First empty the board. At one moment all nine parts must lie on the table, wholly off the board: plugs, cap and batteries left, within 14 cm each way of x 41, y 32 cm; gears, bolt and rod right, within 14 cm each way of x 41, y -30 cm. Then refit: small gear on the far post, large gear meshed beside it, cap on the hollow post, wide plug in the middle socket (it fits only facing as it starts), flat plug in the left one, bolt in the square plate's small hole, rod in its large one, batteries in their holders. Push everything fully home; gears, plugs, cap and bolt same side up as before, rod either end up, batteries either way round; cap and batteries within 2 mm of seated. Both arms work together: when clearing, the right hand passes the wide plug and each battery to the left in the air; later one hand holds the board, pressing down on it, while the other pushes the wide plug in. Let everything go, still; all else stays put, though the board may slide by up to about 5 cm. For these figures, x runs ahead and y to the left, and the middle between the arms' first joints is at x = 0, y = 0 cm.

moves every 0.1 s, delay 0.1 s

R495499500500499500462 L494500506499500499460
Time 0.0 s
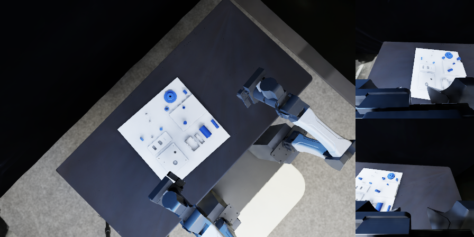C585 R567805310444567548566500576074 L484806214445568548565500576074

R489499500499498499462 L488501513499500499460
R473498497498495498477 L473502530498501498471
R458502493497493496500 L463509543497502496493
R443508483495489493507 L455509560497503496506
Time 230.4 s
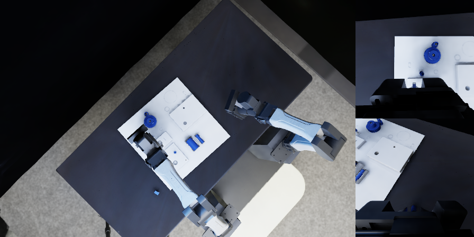C585 R566854294448583520536500593036 L470849250473591531574499567009

L501498499507500506500
L502500497506500506500
L503501497506500506500
L503501497505500505500
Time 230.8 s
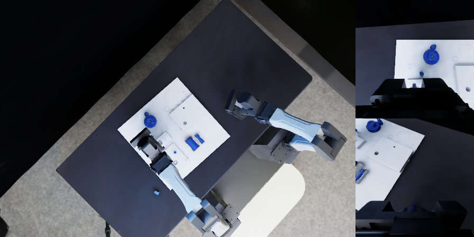C585 R566854294448583520536500593036 L470849249466586539574499567009

L503501496504500504500
L501500498503500503500
L501500498502500503500
L500501500
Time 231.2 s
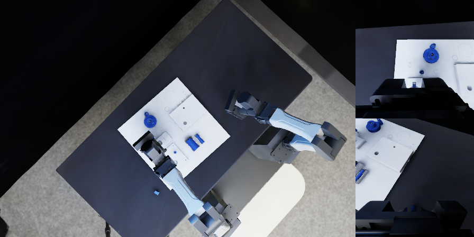C585 R566854294448583520536500593036 L471850248464584541574499567009

L500503499500500501500
L499505500
L499507500499500500500
L500509499499500499500
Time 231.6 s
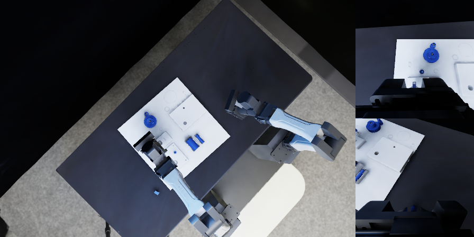C585 R566854294448583520536500593036 L471851248464583541574499567009

L500512499498500499500
L501514499
L501516499497500498500
L500515498497500498500
L500515498498500498500
L500515499498500498500
L501515499497500498500
L501515499497500498500
L501515499497500498500
L500513499
L500509500
L499503501
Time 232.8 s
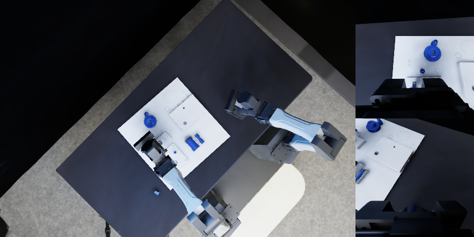C585 R566854294448583520536500593036 L472854247466585539574499567009

hold
L499498501
L499498501
L499498501
L499498501
L499498501
L499498501
L499498501
L499499501
L499499501
L498499502
L498499502501500501500
L498500502
L498500502
L498501502
L498502502
L498503502
L499503501
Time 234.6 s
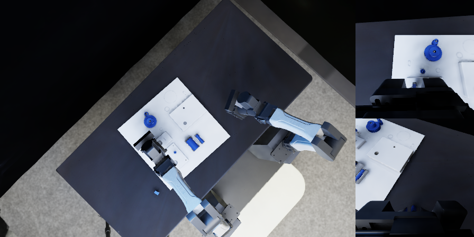C585 R566854294448583520536500593036 L472855247465585539574499567009

L499503501
L499503501
L500503500
L500503500
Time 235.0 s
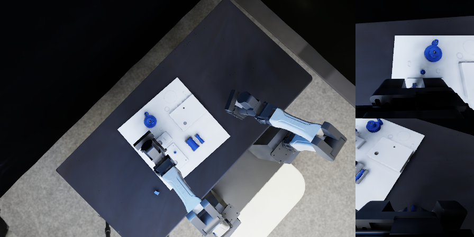C585 R566854294448583520536500593036 L471855248465585540574499567009

L500503501
L500503500
L500503499
L500502499
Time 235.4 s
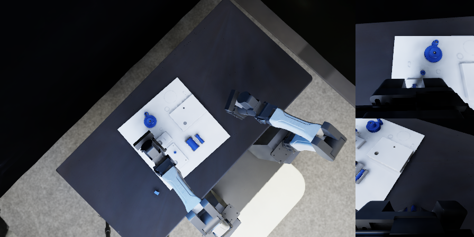C585 R566854294448583520536500593036 L471856248465585540574499567009

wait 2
L501502499
L501502499
L501502499
L501502499
L501502499
L501501499
L501501499
hold
L501501498
L502501498
L503501497499500499500
L503501497
L503501496
L504501495498499498500
L505501495
L504501495
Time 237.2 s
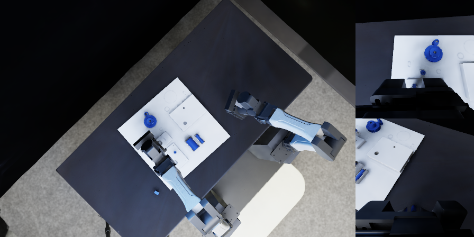C585 R566854294448583520536500593036 L472856248466585539574499567009

L503500496
L503500497
L503500497
L502500496
L502500496
L503500497
L503500497
L502500497
L502500497
L502500497
L502500497
L501500498
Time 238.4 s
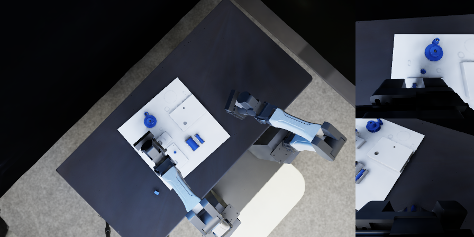C585 R566854294448583520536500593036 L472856247466586539574499567009

hold
hold
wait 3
L500499500500501500506
L499499501500501500506
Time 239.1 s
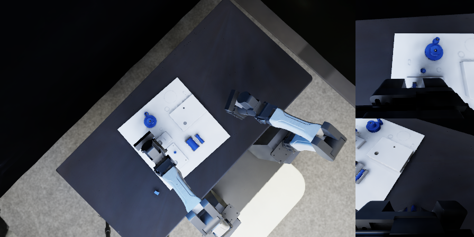C585 R566854294448583520536500593036 L472856247466586539574499567010

L499498502500501500506
L499497503
L499496505502501501500
L498495506
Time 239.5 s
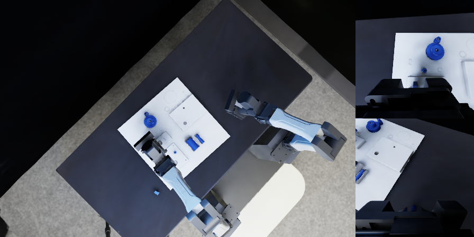C585 R566854294448583520536500593036 L472856246465586537574500568016

L499495505
L499496504
L499496504
L499496504
L499496504
L499496504
L499496504
L498496503
L498496503
L498496503
L499496503
L499496503
L499496503
R500500499500500500471 L499495503501501500506
R500500499500500500471 L499493503501501500506
R500500500500500500485 L498490504502501501506
R500500500500500500495 L497486505
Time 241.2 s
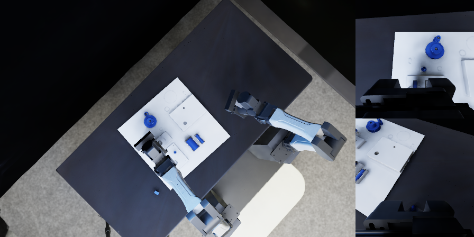C585 R566854294448583520536500593013 L473856246466587537574500567022

R500500500500500500495 L496482505
R500500500500500500495 L495477506503500502500
L489467511505499505500
L485458516507499508500
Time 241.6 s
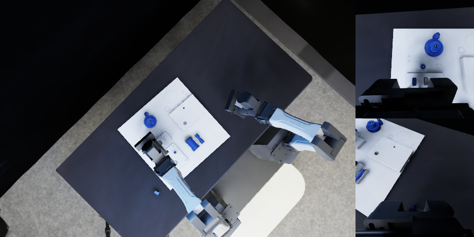C585 R566854294448583520536500593013 L474855245469588536574499567024

R495487503502500503490 L486454514507499508500
R490474507504500506490 L488455509506499506500
R484450511506500508490 L499467489502498503500
R478427515508500511490 L509478473500497501500
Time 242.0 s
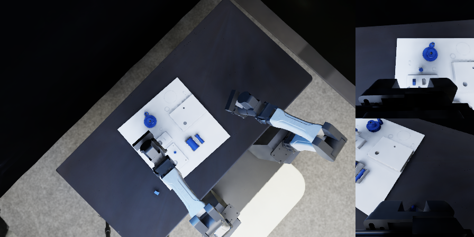C585 R566851294448583520536500593013 L473845246467586538575499567024

R480432508506499508490 L514487453499495501508
R487449497502498503490 L515497436498492500508
R484478481498496496490 L504501425499488501500
R473494471496494495490 L495500422501486502500
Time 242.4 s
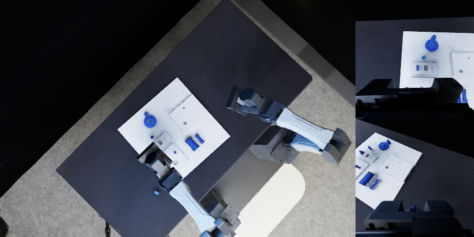C585 R562834293445581520533500594013 L479841228466587535570499571033

R452498462498492497490 L491501422501486503500
R440499456499491498490 L492505422501487503500
R431496448500490501490 L494516437500491502500
R428494445501491502490 L495525449500493502500
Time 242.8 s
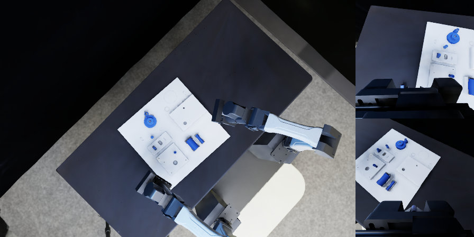C585 R544835278446584509518501598013 L477842202458586530556499583032

R428494441501491503490 L498527472
R428494440501490503490 L501525485
R430495439501490503490 L500514495
R433497438500489502490 L499508496
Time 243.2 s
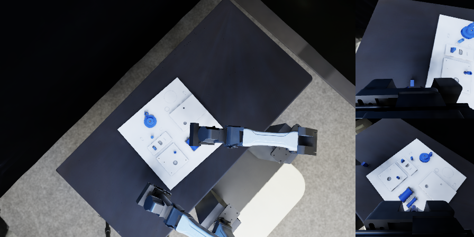C585 R522834259444583501504501600013 L477848196457585530555499584032

R439504440500489501490 L499507496
R443510442500489500490 L498506495
R459523456501491499490 L498506495
R471533467501493499490 L498506495
